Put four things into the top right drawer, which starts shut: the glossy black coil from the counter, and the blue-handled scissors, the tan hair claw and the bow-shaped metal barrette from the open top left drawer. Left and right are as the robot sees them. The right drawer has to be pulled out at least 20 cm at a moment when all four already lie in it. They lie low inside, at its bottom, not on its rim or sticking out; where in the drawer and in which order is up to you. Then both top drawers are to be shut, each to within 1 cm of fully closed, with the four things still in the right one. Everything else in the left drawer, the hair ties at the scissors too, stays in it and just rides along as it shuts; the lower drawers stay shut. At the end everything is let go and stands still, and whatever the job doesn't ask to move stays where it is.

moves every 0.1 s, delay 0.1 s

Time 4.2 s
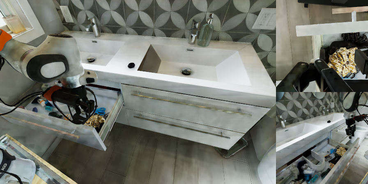C545 R430627339492598482409500541051e384476291

R560496525519534497494
R563503526519534499494
R567507527518534500500
R571509527518533502500
R574511527517533503500
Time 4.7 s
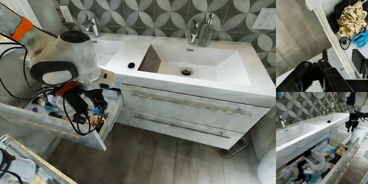C545 R449622345489599511435484574043e387476290

R576512526517532505496
R578512526516531506500
R577513526517530509493
R576513527518529512500
R577513528518528514500
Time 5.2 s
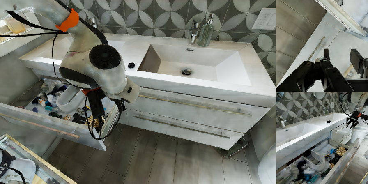C545 R470622351491593536469463588039e398480299

R578515529518528516500
R577522535518526518500
R574530541518525520500
R557540546513519516500
R540548549508513512500
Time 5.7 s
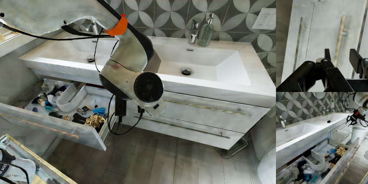C545 R497623359490577563511438578036e416491306

R523541541504508508500
R513529533502505506500
R510517523501504504500
R509509516501504503500
R508507514501504502500
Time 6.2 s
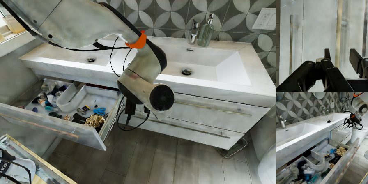C545 R503633367489574567520436574036e426501312

R506508513501504502500
R504509511501503502500
R502509507
R502507504
R502503501
